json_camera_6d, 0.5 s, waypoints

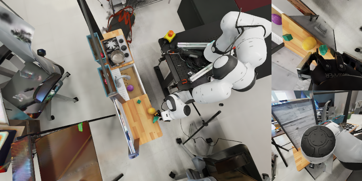R 191 230 1183, -42 29 86, 79 59 18, 57. Camera 1244, 0 -20 -98
{"arm": {"position": [0.191, 0.230, 1.183], "rotation": [0.453, -0.753, 0.478, 0.787, 0.590, 0.183], "gripper": 0.057}}

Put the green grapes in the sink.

{"arm": {"position": [0.179, 0.240, 1.201], "rotation": [0.436, -0.757, 0.486, 0.795, 0.577, 0.187], "gripper": 0.016}}
